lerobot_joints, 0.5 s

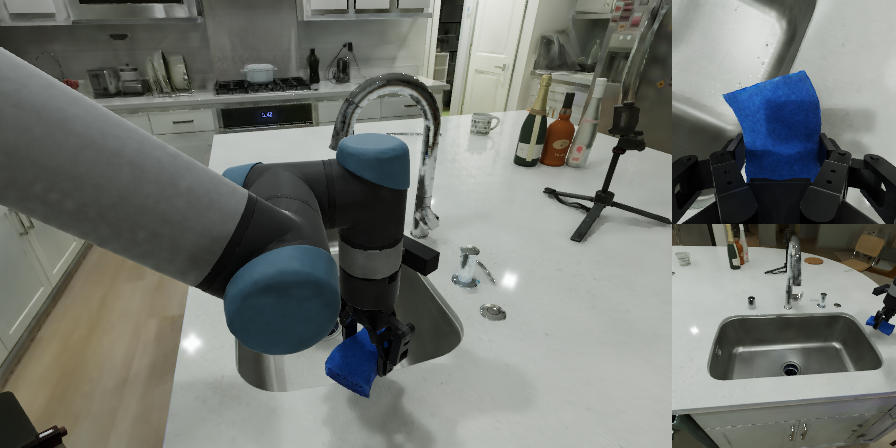R joints -225 -64 102 -128 -90 -31, 516 -327 78, 0 0 -100, -25 -97 0, 60. Camera 201 -511 487, 70 52 -49, 59 -81 -2
{"j1.pos": -225.1, "j2.pos": -63.5, "j3.pos": 102.0, "j4.pos": -128.3, "j5.pos": -89.8, "j6.pos": -30.8, "grip.pos": 71}

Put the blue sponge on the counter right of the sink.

{"j1.pos": -228.0, "j2.pos": -63.1, "j3.pos": 103.4, "j4.pos": -130.4, "j5.pos": -89.8, "j6.pos": -33.7, "grip.pos": 24}
